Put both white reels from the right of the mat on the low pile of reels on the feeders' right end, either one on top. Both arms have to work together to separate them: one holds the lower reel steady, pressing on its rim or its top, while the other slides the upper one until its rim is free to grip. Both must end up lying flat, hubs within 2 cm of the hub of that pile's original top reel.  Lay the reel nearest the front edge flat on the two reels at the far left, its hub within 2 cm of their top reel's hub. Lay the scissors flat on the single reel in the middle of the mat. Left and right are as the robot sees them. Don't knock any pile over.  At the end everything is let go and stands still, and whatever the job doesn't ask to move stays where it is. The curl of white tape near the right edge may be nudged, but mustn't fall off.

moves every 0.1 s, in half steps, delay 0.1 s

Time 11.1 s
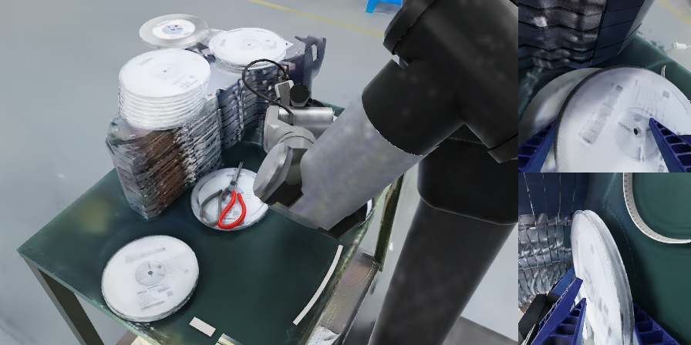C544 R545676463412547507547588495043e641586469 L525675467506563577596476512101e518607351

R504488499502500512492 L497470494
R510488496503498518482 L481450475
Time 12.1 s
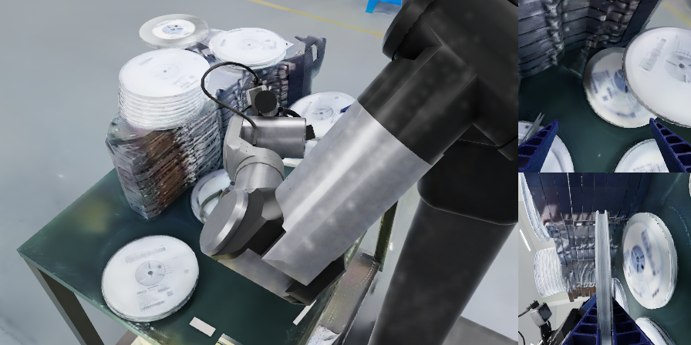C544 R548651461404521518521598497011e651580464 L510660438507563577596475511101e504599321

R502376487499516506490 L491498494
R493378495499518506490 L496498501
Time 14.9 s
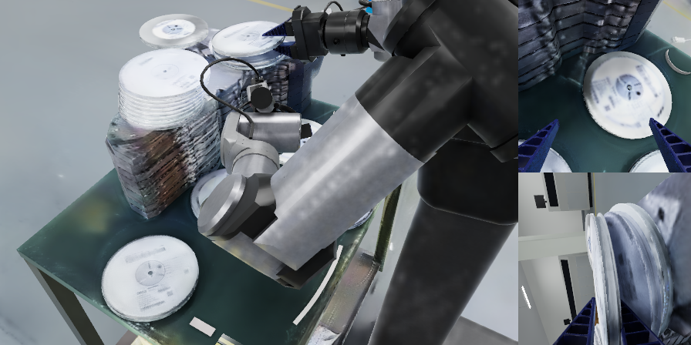C544 R503626492419535547530594482031e628592473 L512663451510563577598480504101e503599334

R534498476497498494500 L519538610502520512500
R548508471 L511548585502516510500
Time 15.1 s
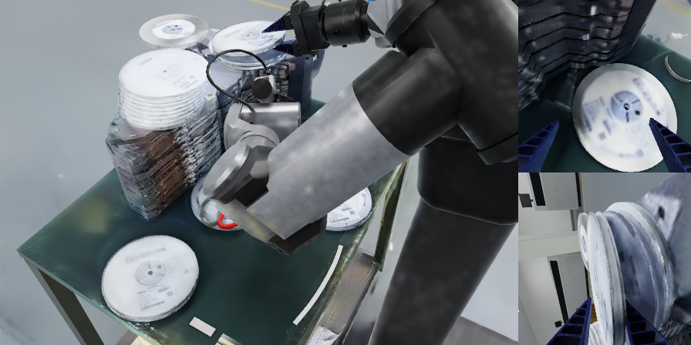C544 R505625490419537546531593481033e628589476 L514666459512562577598483498101e503599344

R546506476 L500560559499510508500
R556504470 L496558525
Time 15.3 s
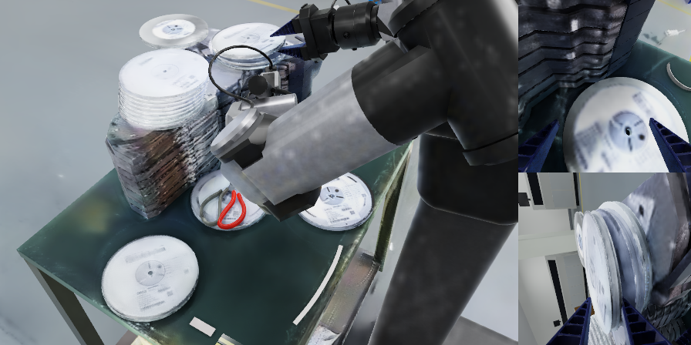C544 R511626487419537545532593481033e634588473 L515673469516562577599486492101e505596357

R565500464 L493546507
R582518455505510505505 L511528494
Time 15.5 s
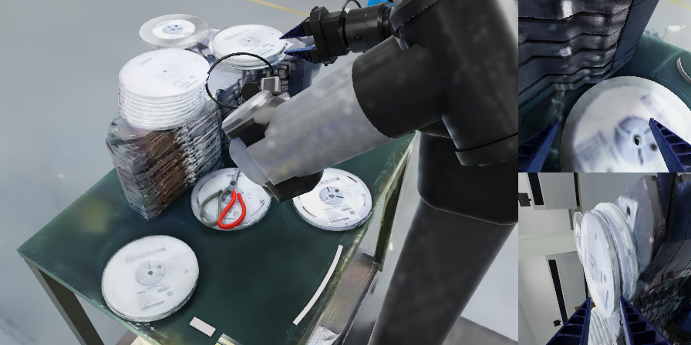C544 R518626483419537545532593481033e640587468 L514678470515563576599488491101e507596361

R597534449510518512505 L529508493
R607558439504516510506 L552500493
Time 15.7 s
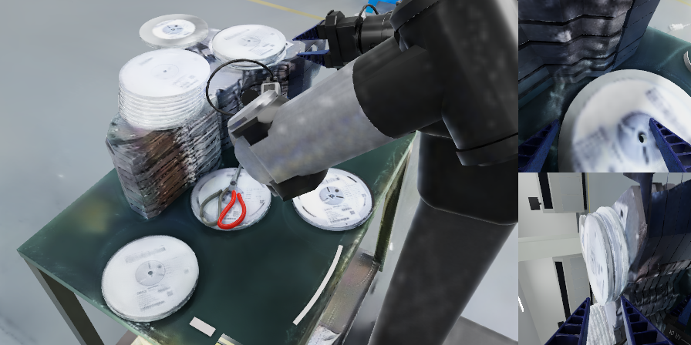C544 R526627478420529552524596485037e648588456 L516679469514563576599487492101e508597361

R608562445503512506500 L563500489
R608566446500504502500 L571498488
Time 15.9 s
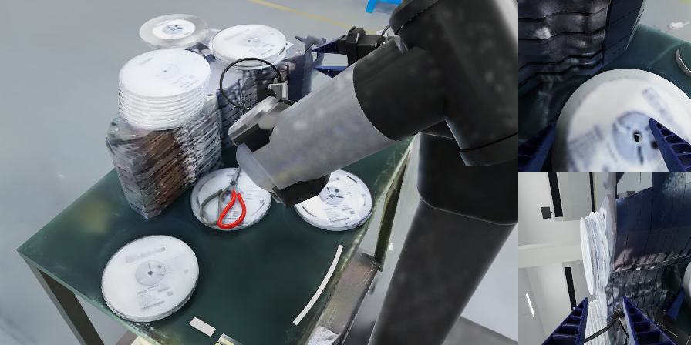C544 R534630473420525555520597486040e654588446 L520679468513563576599489492101e509598359

R606566447500498498500 L572496492
R605562449499492494500 L570496494
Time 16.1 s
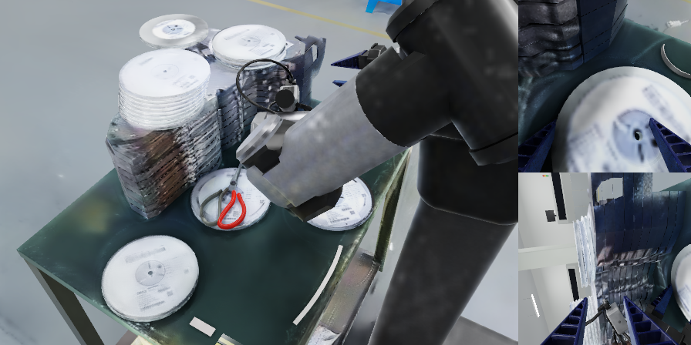C544 R547638467420523556518597486041e660583439 L528679467514563576599489492101e514603355

R602558448499488494500 L567496490
R602560448499488494500 L567496490
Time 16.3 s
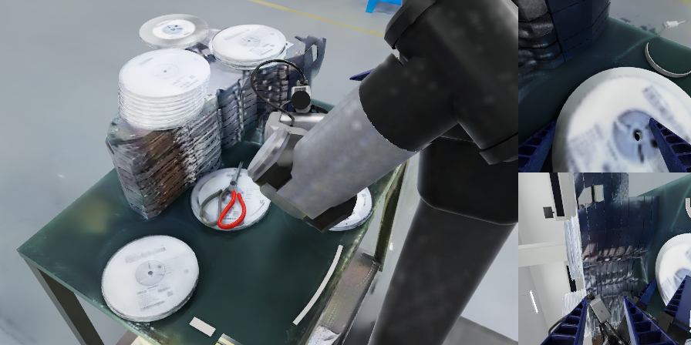C544 R558643461418524552520597486041e662579440 L534679466514563576599488492101e518606353

R601564448499488494500 L569496490
R597568449499486496500 L559496492
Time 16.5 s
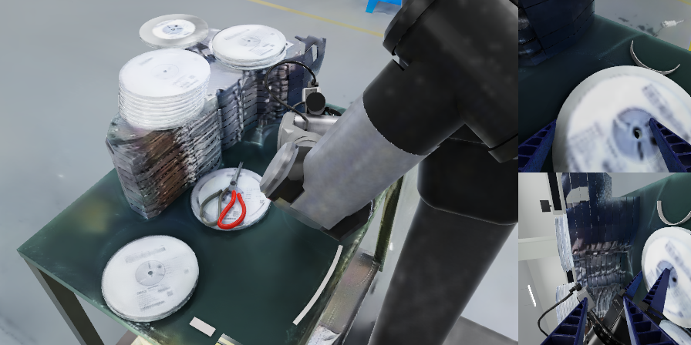C544 R565647457417525549521597486041e663577441 L539679465514563576599488492101e521608351

R595572451499486496500 L548498494
R589578452501484494500 L526498499
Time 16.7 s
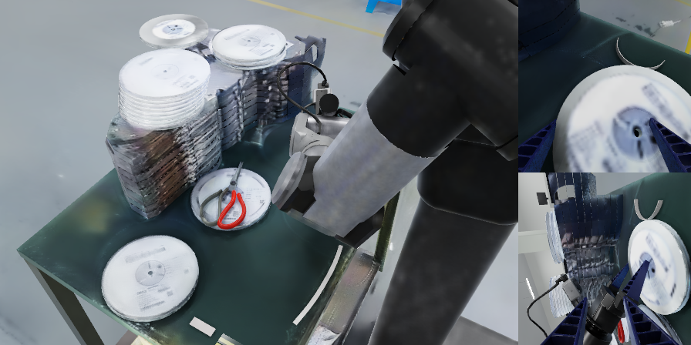C544 R575654452414525545522597487041e662578441 L544679464514563576599488492101e524610350

R583582451501482494500 L513498502e491496506
R556588470499486496500 L506498501e485494507
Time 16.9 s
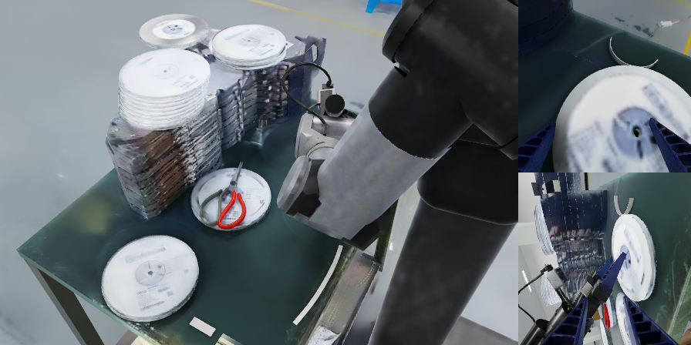C544 R584662447412526540524596488041e660581440 L546679464514563576599487492101e525610350

R530596485499492496500 L504498499
R508574499 L504498501
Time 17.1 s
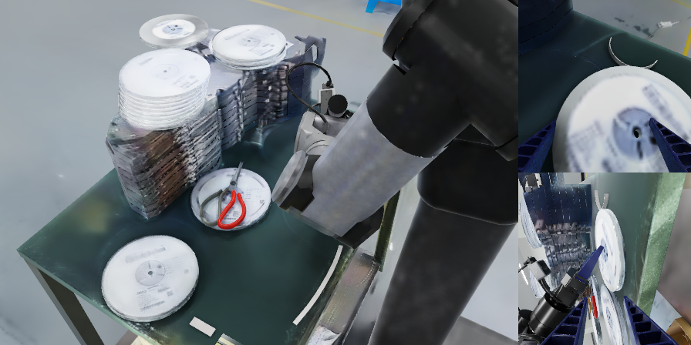C544 R589674444411528536525596489041e655589437 L546679464514563576599487492101e524610350

R498554502 L504498501
R497526505 L504498501
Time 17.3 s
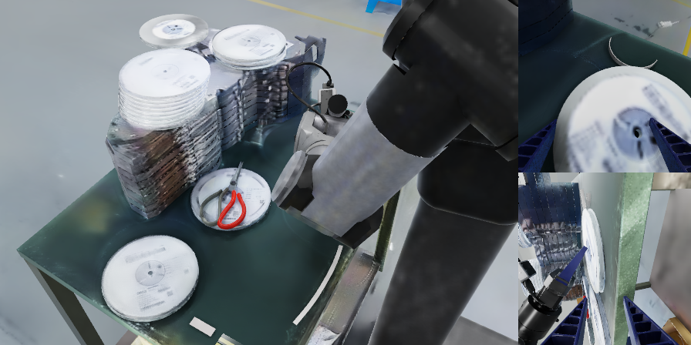C544 R588679444411528536526596489041e651594435 L546679464514563576599487492101e524610350

R500508500
hold
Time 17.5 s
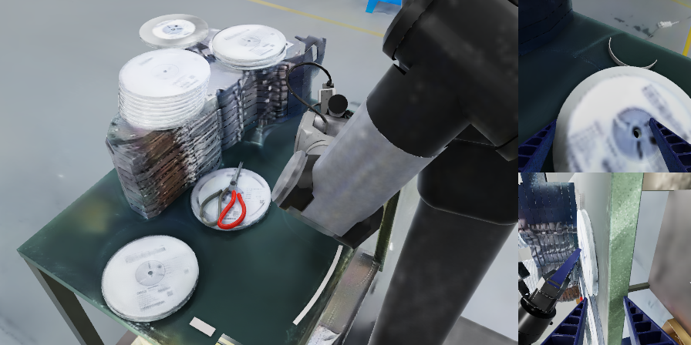C544 R588680445411528535526596489041e649596434 L546679464514563576599487492101e524610350

hold
hold
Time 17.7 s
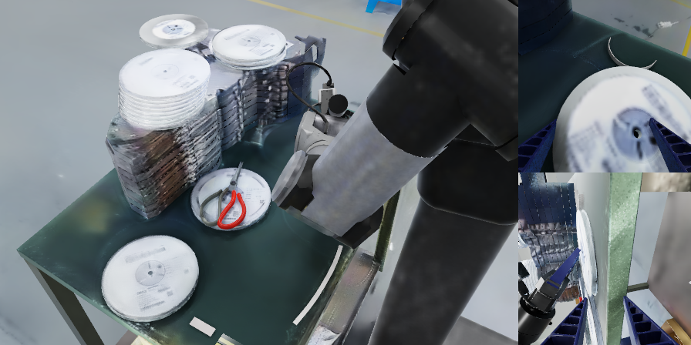C544 R588680445411528535526596489041e649596434 L546679464515563576599487492101e524610350

hold
R492500503 L501498516503506495500
R487500506 L499498531509512492500
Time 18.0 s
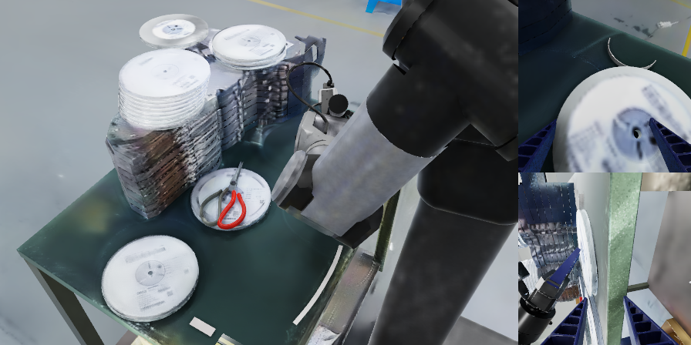C544 R588680444411528535526596489041e649596434 L547678464516562577599486491101e523609351

R483498509 L495500529509516494500
R486498511 L498502521507516495500
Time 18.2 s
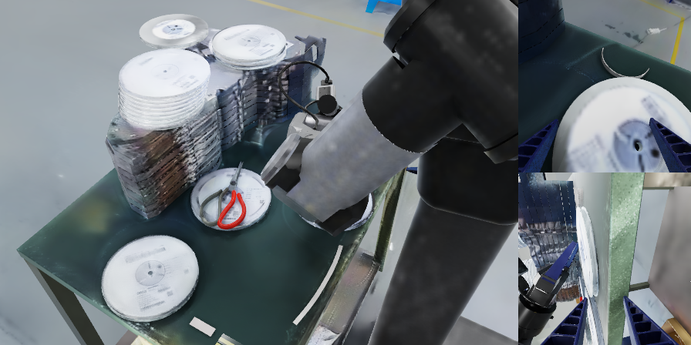C544 R587680445411528535526596489041e649596435 L548677468523558578597482485101e519606356

R493498507 L507502503504510499500
R499500506 L520506486
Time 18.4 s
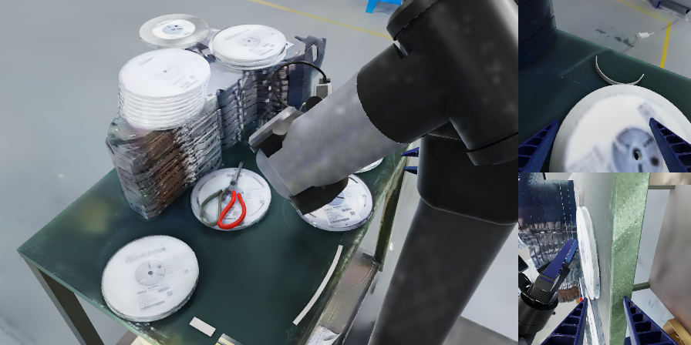C544 R585680445411528535526596489041e649596435 L549677470528556578596480480101e515602360

R501500504 L545504478
R501500504 L552502475
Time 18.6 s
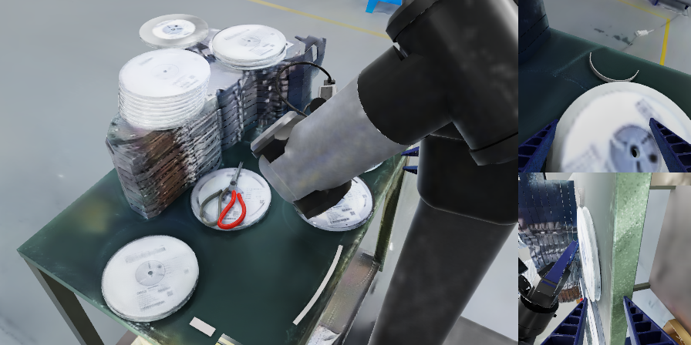C544 R585680445411528535526596489041e649596435 L551677468528556578596482479101e517604358

R501500504e502500487 L560502473
R501500504e502500487 L560500473
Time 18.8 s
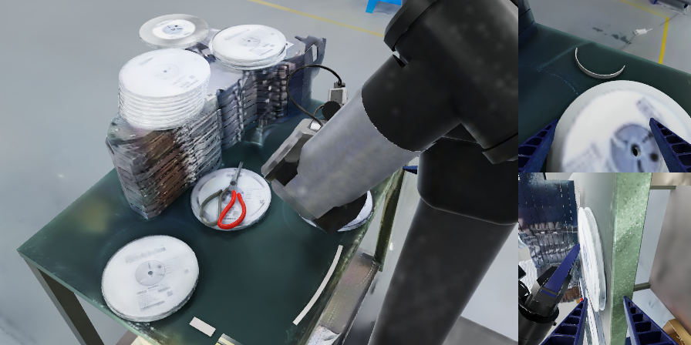C544 R585680445411528535526596489041e649596435 L557678465528556578596482479101e521607354

R503500504 L551500477
L541500481
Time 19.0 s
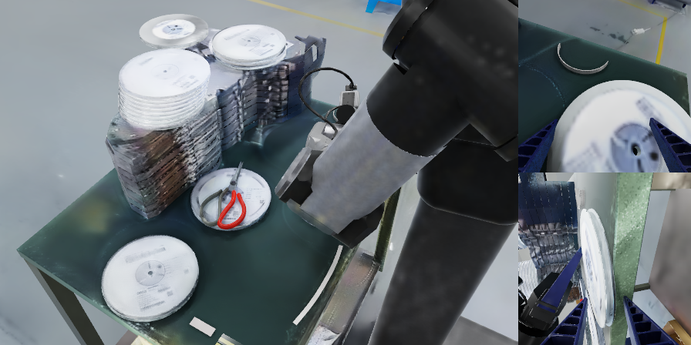C544 R585680446411528535526596489041e650595434 L563678463528556578596482479101e526610350

L521500490
L508500497
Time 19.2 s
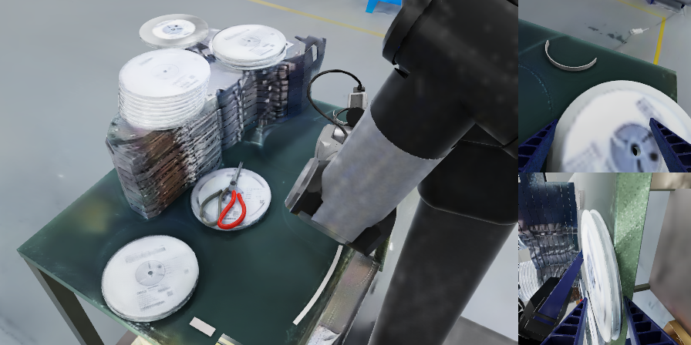C544 R585680446411528535526596489041e650595434 L567677461528556578596481479101e529612348

hold
hold
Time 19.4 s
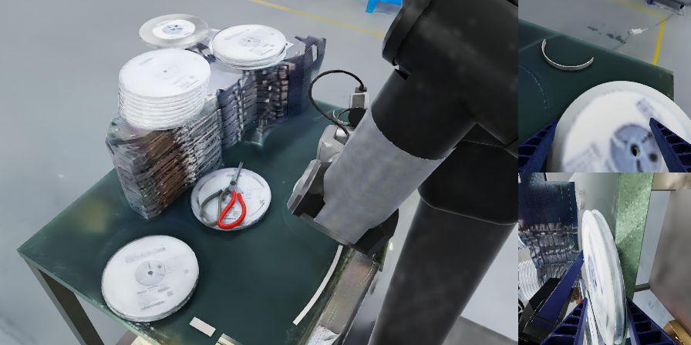C544 R585680446411528535526596490041e650595434 L567677461528556578596481479101e529612348

hold
hold
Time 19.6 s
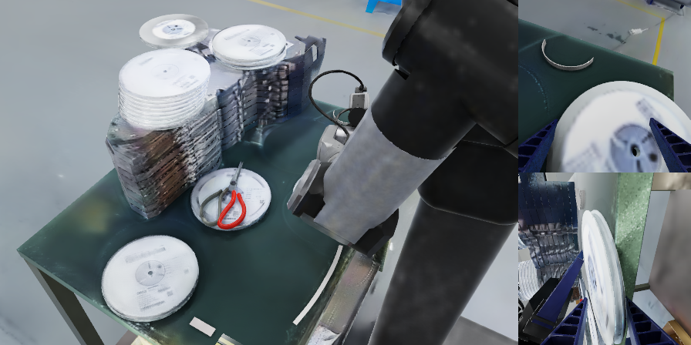C544 R585680446411528535526596489041e650595434 L567677461528556578596481479101e529612348

R502500500500500500484 L495486497
R502500500500500500484 L493472493
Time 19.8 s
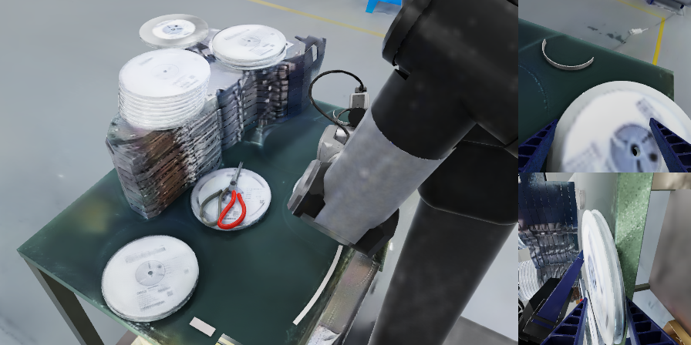C544 R585680446411528535526596489037e650595434 L567677461528556578596481479101e529612348

R502500500500500500480 L476450480498502500500
R502500500500500502487 L464436466494506499500
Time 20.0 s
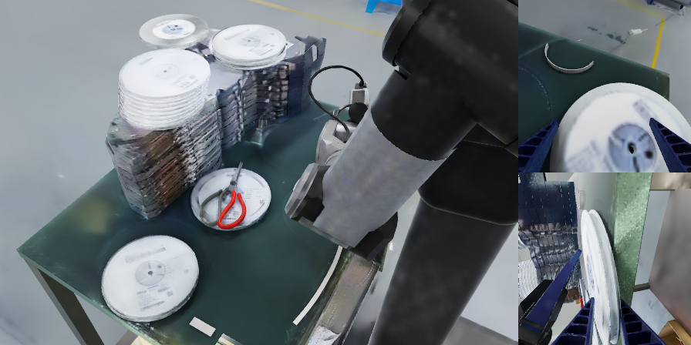C544 R585680446411528535526596489023e650595434 L566673459529557577596480479101e527611346

R502492500500500502485 L440444450489510498500
R504486499500500498487 L425458434486516498500
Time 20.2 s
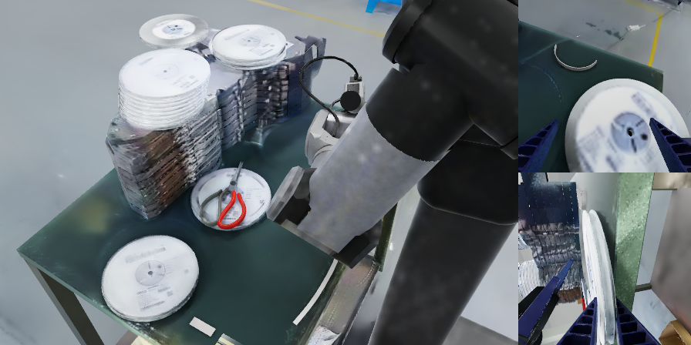C544 R585679446411527535525596489018e650595434 L560666453533560573595477477101e516607341

R504446499502500502482 L416484425484518501500
R504410499503500506483 L416498427484516499500
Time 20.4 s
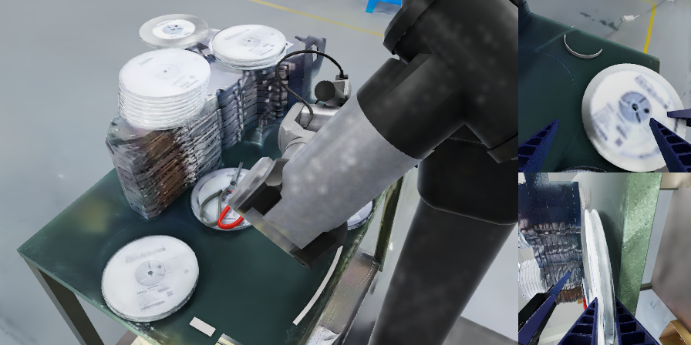C544 R585674446410526535525597491013e654591435 L552664445538564567593475472101e505601339

R491398508501500508487 L419516429484514499491
R471392517502502510489e546424510 L422524437486514500491
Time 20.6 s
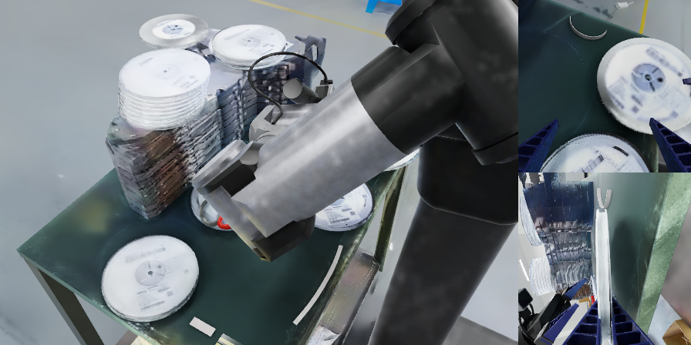C544 R585667446410525535524597491011e658585437 L546665439542567562591472469099e498595337

R445394532501502508489e537430512 L443524451488508502493
R434398540501502506489 L458516471492504501500
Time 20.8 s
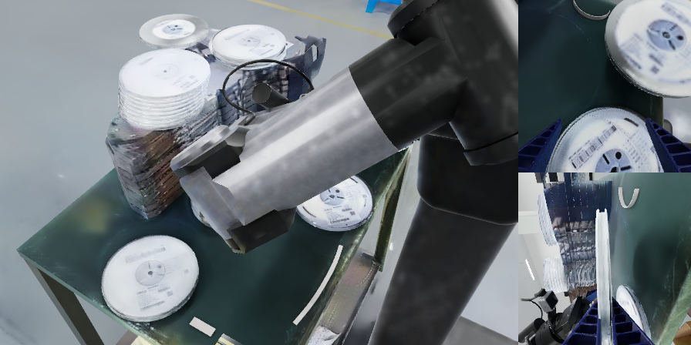C544 R581657448409523536522597492011e663578439 L539667433544569557589470466093e494590336

R426398543501502508490 L483506485
R428400539501502508490 L485504497
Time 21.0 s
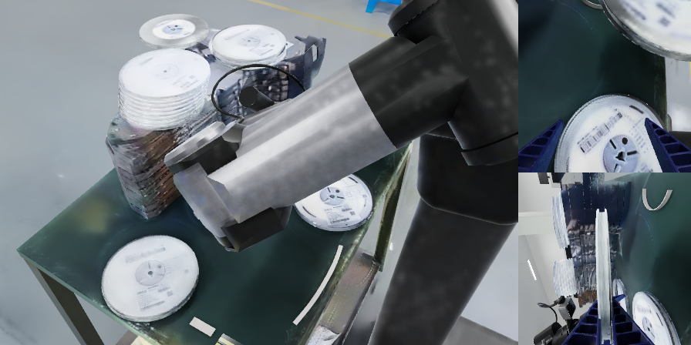C544 R574647452409522536520598492011e665571441 L536668430546570554589469465091e492589335

R430400539503502506490 L496500501
R430400541503502506490 L496500501
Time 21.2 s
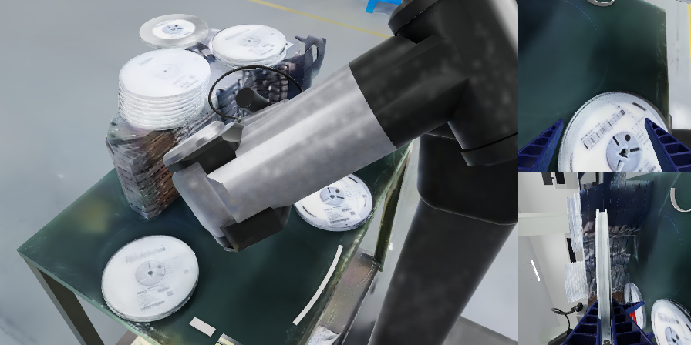C544 R567637456409520537519598492011e667567443 L536669430546571554589469465091e492589335

R424404544501502506490
R419410547501500506490
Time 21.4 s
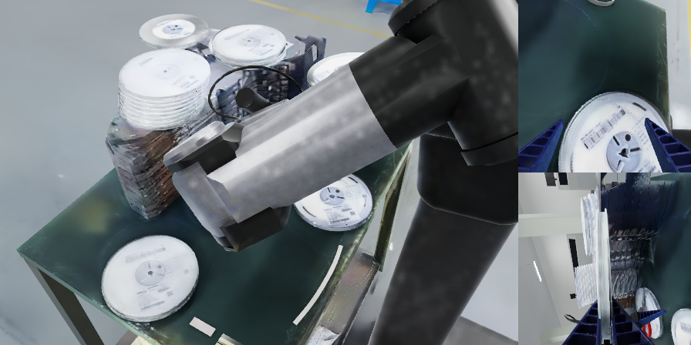C544 R558626461409520538518598493011e667563444 L536669430546571554589469465091e492589335

R409428550501500506490
R402446556
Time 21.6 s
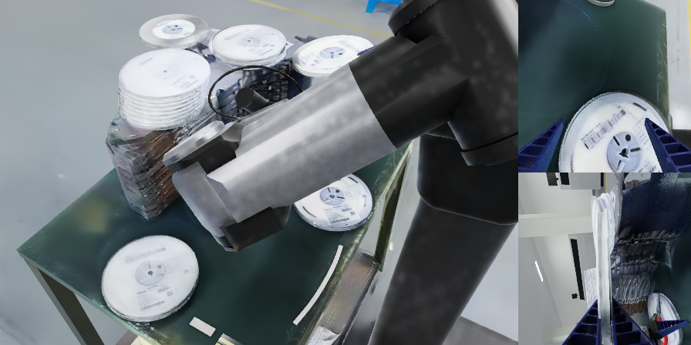C544 R549619466409520537518598492011e667566443 L536668430545571554589469465091e492589335

R395464561
R394480565503504504490e375694307
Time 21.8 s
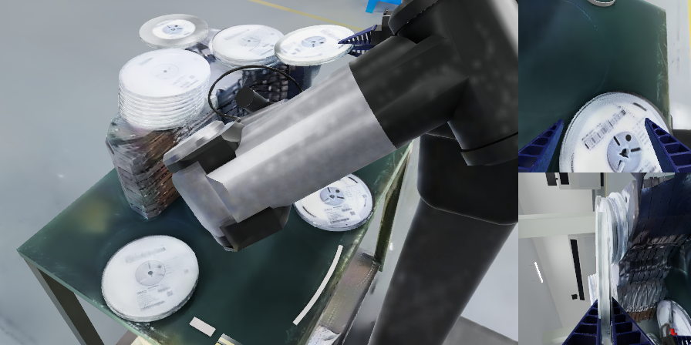C544 R540617470409520537518598492011e664573437 L535668430545571554589470465091e492589335

R395488571501506504490e336682352
R391510586497508496490e323650442
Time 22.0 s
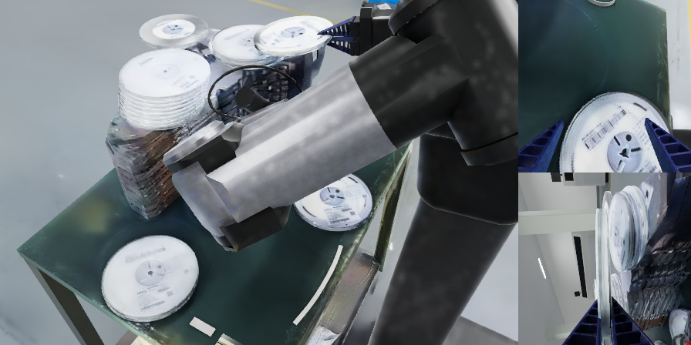C544 R530615474408517536516598494011e654590423 L535668430545571554589470465091e492589335

R390508580498506498490e351604520
R394502565
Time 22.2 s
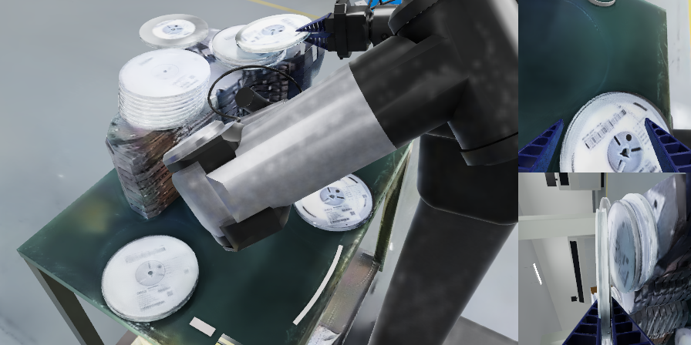C544 R516617485410520538518598492011e634606420 L535669430545571554589470465091e492589335

R428512541
R459518521
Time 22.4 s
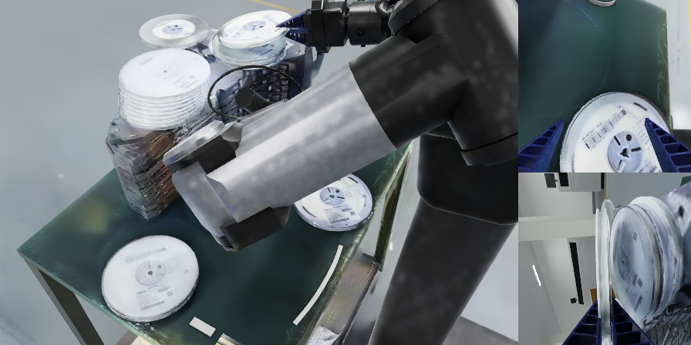C544 R509618489410520538518598493011e626610423 L535668430545571554589470465091e492589335

R485516509e503500528
R494502501e512498522
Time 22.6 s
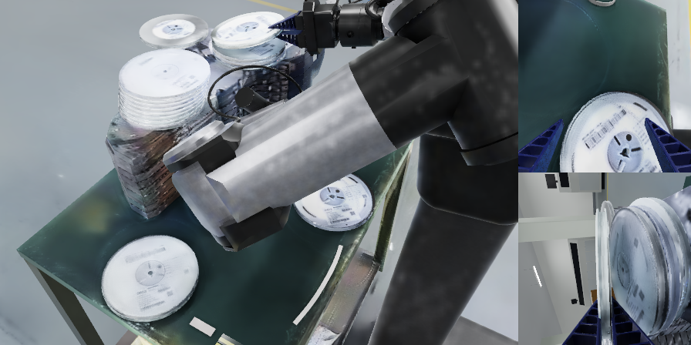C544 R506620491410519539518598492011e624611426 L535668430545571554589470465091e492589335

hold
hold
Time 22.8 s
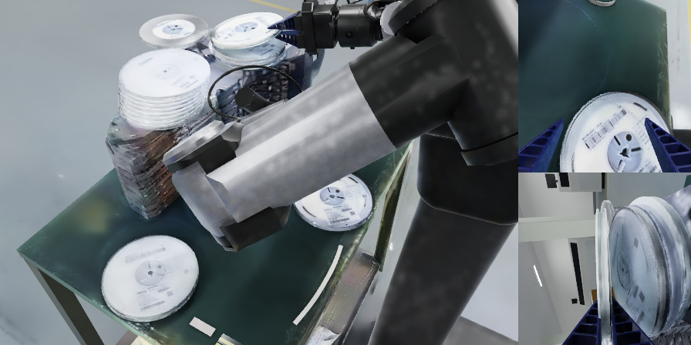C544 R506620490410519538518598492011e625611427 L535668430545571554589470465091e492589335

hold
hold
hold
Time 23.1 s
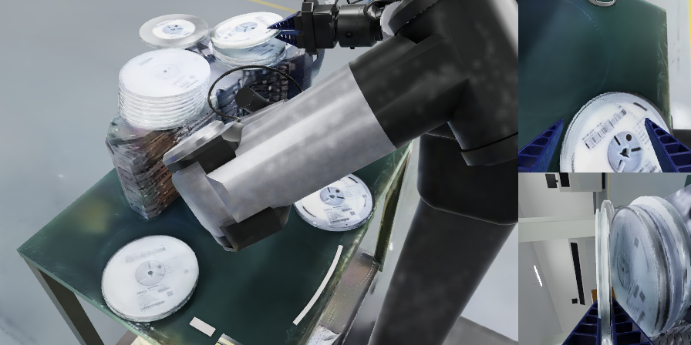C544 R506620490410519539518598492011e625611427 L535668430545571554589470465091e492589335

hold
R500506500499502496514 L494504491
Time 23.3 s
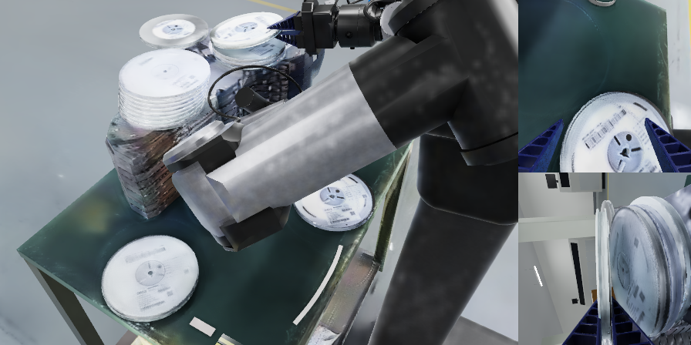C544 R506620490410519539518598492011e625611427 L535668430545571554589470465091e492588335

R502512500497502494500 L489506482
R500510500491500485517e488504510 L489526486
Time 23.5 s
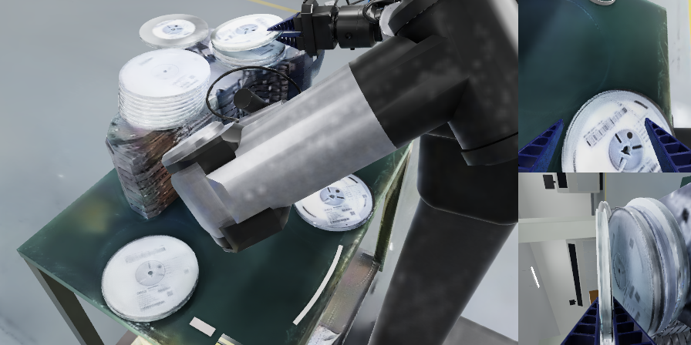C544 R506621490410521539520598492018e624611427 L534669429545571554589470465091e492588334

R498514502487500472508e474508525 L495542495
R513498494495500481506 L500540500
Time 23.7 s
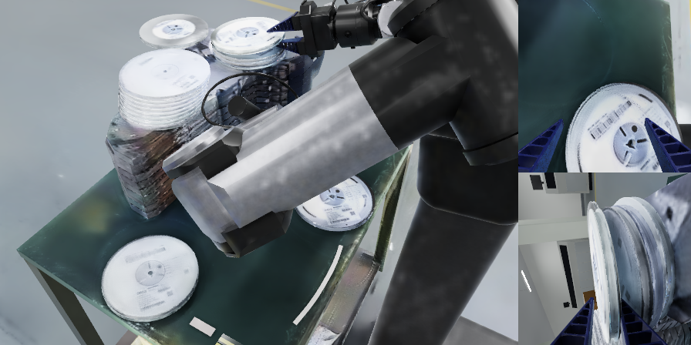C544 R506624490414534538530594486030e622612428 L533673427545571554589470465091e493590334

R532498486496500490500 L502530502
R544506482497500494500e556480504 L513514496
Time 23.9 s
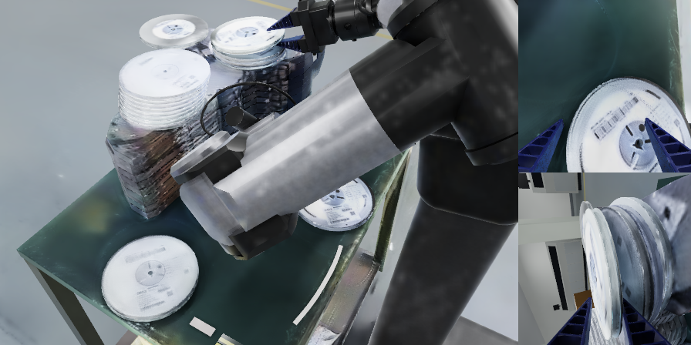C544 R508623489415536537533593485032e623611429 L533676427545571554589470465091e495591334

R544502482e569474510 L522504486
R556504472 L535500478
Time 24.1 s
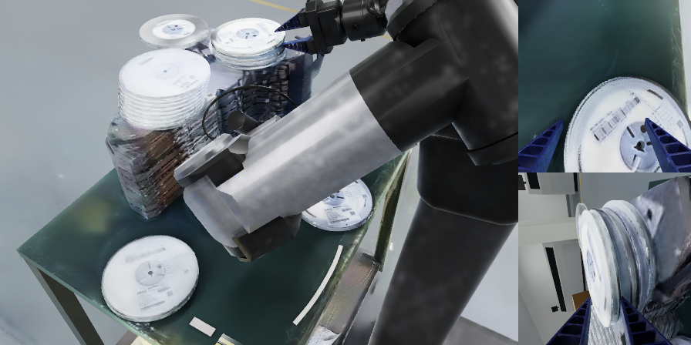C544 R514624487415538537534593485033e630609429 L535677426545571554589470466091e495592333

R567504468 L540500473
R558504474 L545500470
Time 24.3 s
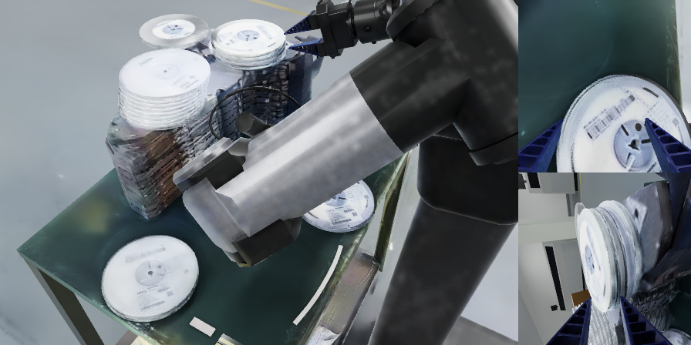C544 R518623485415537537534593485033e636606427 L537677425545571555589470466091e495592332

R543504480e557462498 L545500470
R520500488e537474512 L540500475e518514473
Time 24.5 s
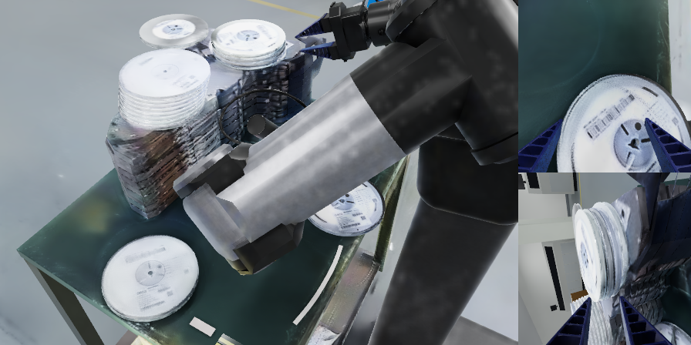C544 R525624482415537537534593484033e643601426 L542677421544571554589470466091e496593329

R507504495 L535500480e518516475
L517482491
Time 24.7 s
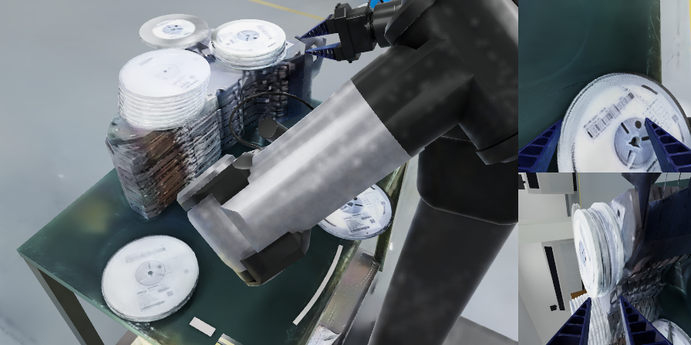C544 R526624482415538537534593485033e645600426 L545677419545571554589470466091e497594326

L506464497
L509456480507478483488
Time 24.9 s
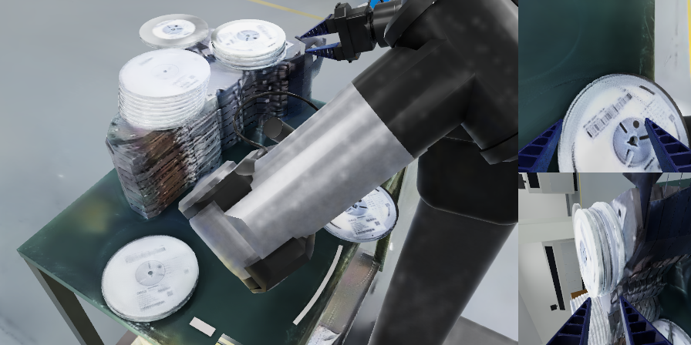C544 R526624482415537537534593485033e645600427 L545675418545571554589469466091e498594324

L519456456512456465488
Re506494513 L528476428512444455481
